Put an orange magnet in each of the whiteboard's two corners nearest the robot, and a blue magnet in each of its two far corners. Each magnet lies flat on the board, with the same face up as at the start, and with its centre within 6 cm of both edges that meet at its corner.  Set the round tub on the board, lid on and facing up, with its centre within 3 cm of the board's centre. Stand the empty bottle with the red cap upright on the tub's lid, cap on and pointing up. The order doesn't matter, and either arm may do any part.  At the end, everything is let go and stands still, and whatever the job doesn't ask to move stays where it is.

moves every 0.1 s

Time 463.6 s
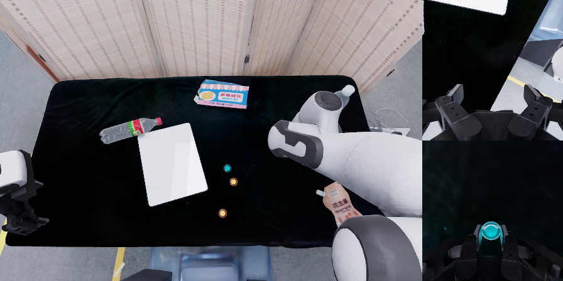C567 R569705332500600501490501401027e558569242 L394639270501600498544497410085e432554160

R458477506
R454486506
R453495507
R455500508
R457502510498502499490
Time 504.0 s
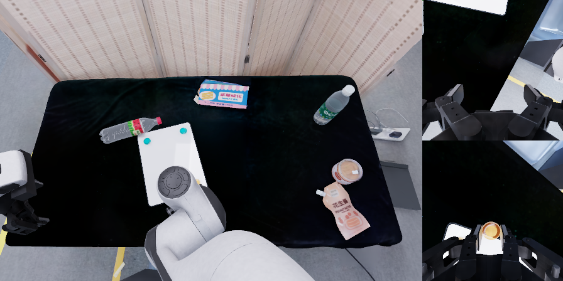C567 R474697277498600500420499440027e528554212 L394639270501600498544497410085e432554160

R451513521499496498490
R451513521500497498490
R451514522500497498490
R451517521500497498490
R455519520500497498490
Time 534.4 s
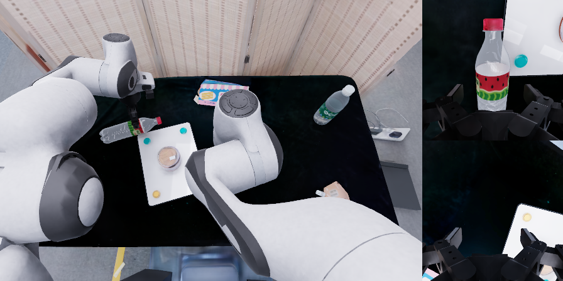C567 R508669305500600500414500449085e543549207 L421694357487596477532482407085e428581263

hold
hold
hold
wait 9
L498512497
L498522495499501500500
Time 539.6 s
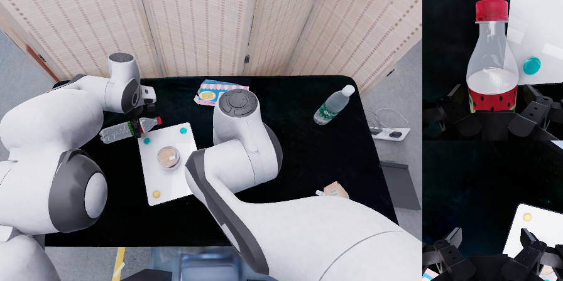C567 R508669306500600500414500450085e543549207 L419709353486596477530482406076e427585265

L501501501500499500460
L501501501500499500460
L501501501500499500460
L501501501500499500460
L501501501500499500460
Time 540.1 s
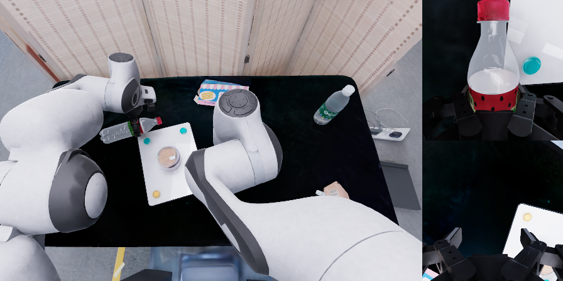C567 R508669306500600500414500450085e543549207 L418709353486596477531482406056e427585265

L501501501
L501501501
L501501501
L501501501
L503487499
L505472497
L508461494501502491490
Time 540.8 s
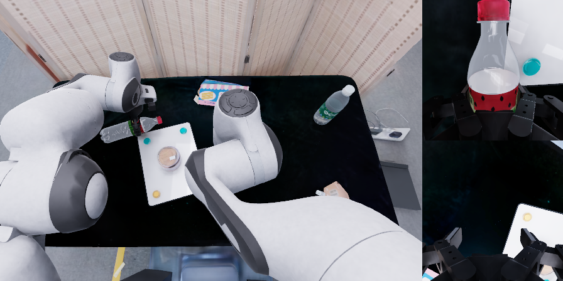C567 R508669306500600500414500450085e543549207 L419707354487597478531483407056e427584265

L510451490501503483490
L510446484501505476490
L509446477501507473490
L508449473502507472490
L511451471502508472490
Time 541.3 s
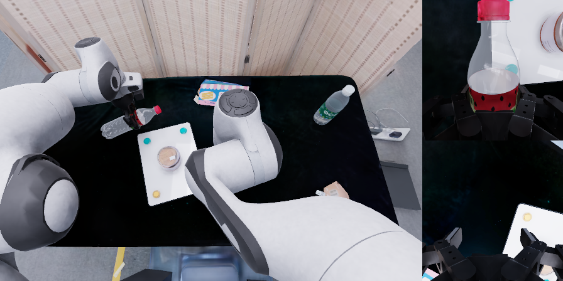C567 R508669306500600500414500450085e543549207 L424692354514597482522479405056e421575258

L514453470502508472490
L516453470502508472490
L516453471503508472490
L516453472504508472490
L516454471504508473490
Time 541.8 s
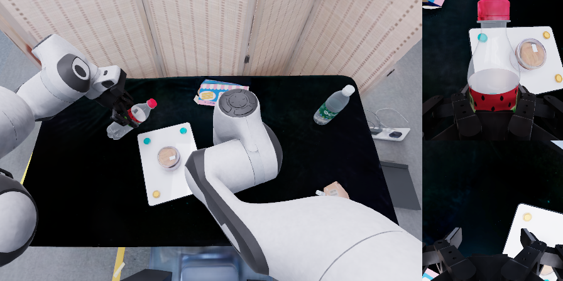C567 R508669306500600500414500450085e543549207 L430676348547587484508478403056e413569251

L516455470504508473490
L518456469504508473490
L519457468504508473490
L521460466504508473490
L522462465504507473490
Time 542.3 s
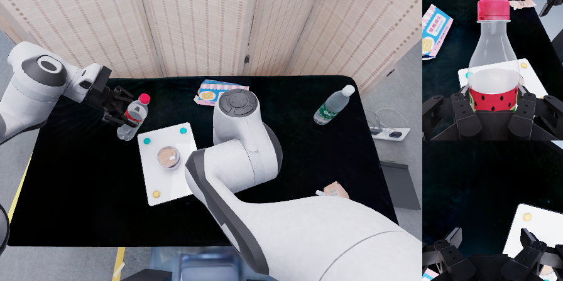C567 R508669306500600500414500450085e543549207 L437662342573566483494482402056e408567247

L525466463505507473490
L526469461505507473490
L528475458505507473490
L529480456505506473490
L530486456505506473490
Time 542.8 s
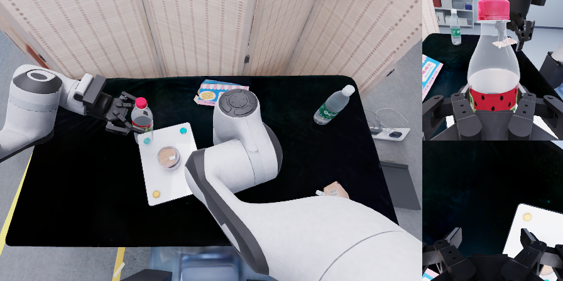C567 R508669306500600500414500450085e543549207 L447654332590538480482491402056e404567245

L529490457504505474490
L521492466503504480490
L517499473503503487490
L513502478503502493490
L512503480502501496490
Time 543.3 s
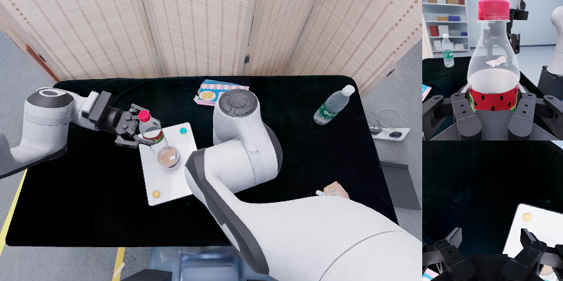C567 R508669306500600500414500450085e543549207 L455655323595522477477497403056e403567245

L511503481502500497490
L509502484502500498490
L507503486503500498490
L505503488
L504504490
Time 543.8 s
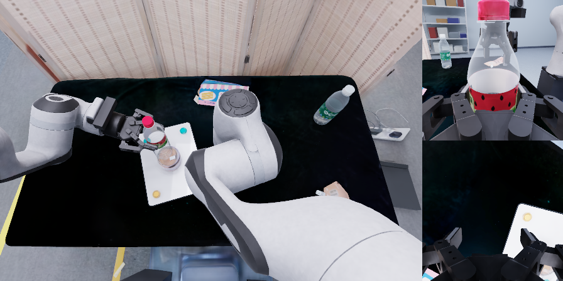C567 R508669306500600500414500450085e543549207 L457658321595520477477498403056e403567246

L504506491
L504507491
L504505492
L504503492
L504500492
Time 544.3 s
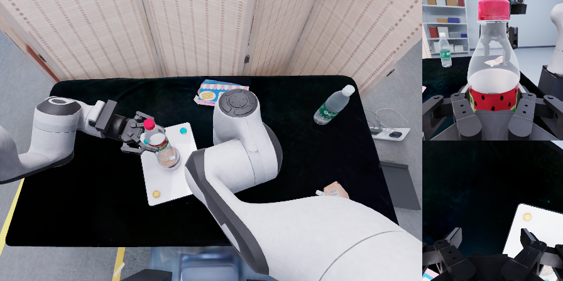C567 R508669306500600500414500450085e543549207 L457660320595520477477498403056e402568246

L503498492
L503498493
L502498493
L501497494
L499497496
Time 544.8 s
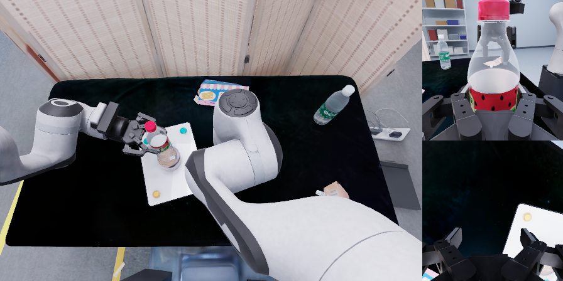C567 R508669306500600500414500450085e543549207 L458660319595519477476500403056e402568246

L498497497
L498497498
L499498499
hold
hold
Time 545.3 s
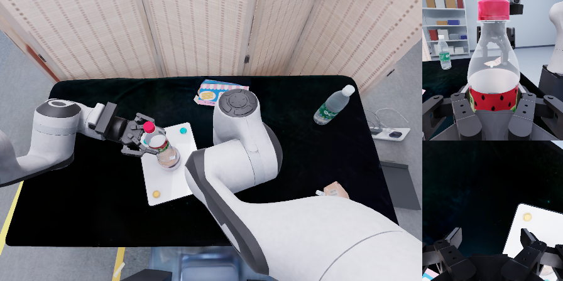C567 R508669306500600500414500450085e543549207 L458659319595520477477501403056e402567245

hold
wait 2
L501504501
L501507501
L501509501
L501511502
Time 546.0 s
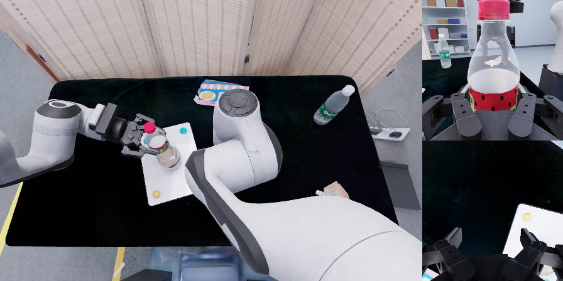C567 R508669306500600500414500450085e543549207 L458660318595520478477500403056e402567245

L501512502
L501511503
L501510503
L501508503
L501507503
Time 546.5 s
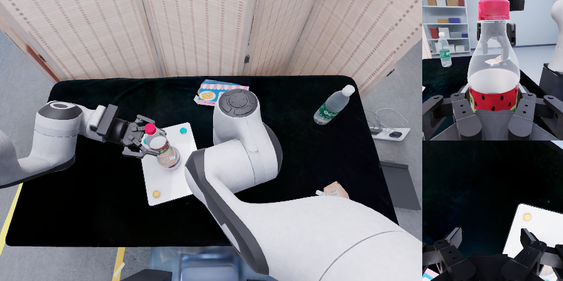C567 R508669306500600500414500450085e543549207 L458662318595521478478500402056e402567245

L501507503
L501506503
L500505503
L499502504
L498501504
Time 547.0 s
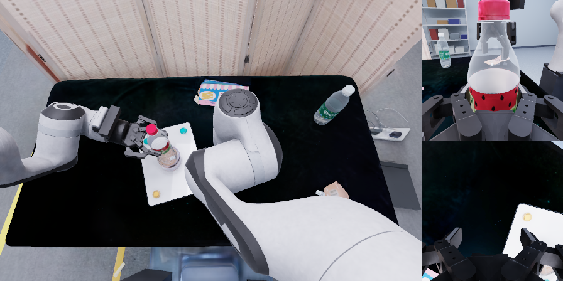C567 R508669306500600500414500450085e543549207 L458663319596520478477500403057e401569246

L498501502
L498501500
L498501499
L498501498
L498501498
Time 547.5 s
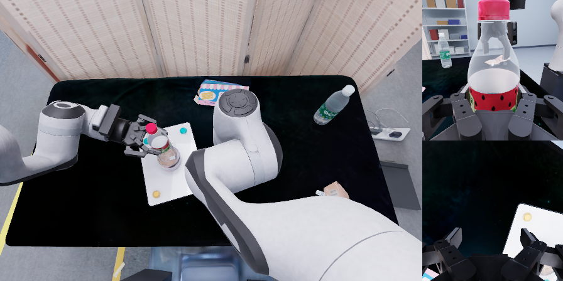C567 R508669306500600500414500450085e543549207 L458663319595520478477501403057e401569247

L498501498
L499501498
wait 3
L500501499499500501528
L500501499499500501528
L500501499499500501528
L500499500499499500522
